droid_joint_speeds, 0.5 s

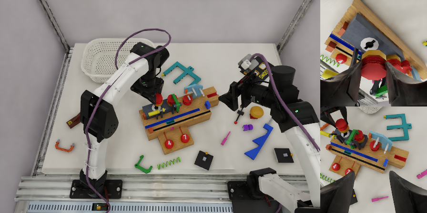R joints 11 55 65 -38 -31 -11, 262 -168 294, 63 65 -42, 69 -72 -7, 61. L joints -33 118 118 -89 -7 -98, 327 81 158, 7 9 -99, 91 -41 3, 39. Camera -182 46 958, 50 1 -86, 1 -100 -1

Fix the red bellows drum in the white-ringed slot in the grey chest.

[0.00, -0.01, 0.00, 0.00, 0.00, 0.00, 0.32, 0.00, 0.01, 0.02, -0.01, 0.00, 0.00, 0.71]
